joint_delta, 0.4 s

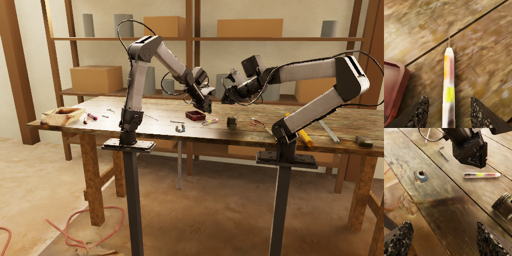R joints 59 42 30 -19 6 3, 162 -77 180, 53 68 -51, 79 -62 0, 59. L joints -34 104 63 -10 1 2, 377 48 71, 50 -38 -78, -60 -80 0, 41. Camera -982 -178 435, 93 21 -32, 22 -98 0

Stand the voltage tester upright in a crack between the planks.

R500500500500500500501 L501573445677500507495
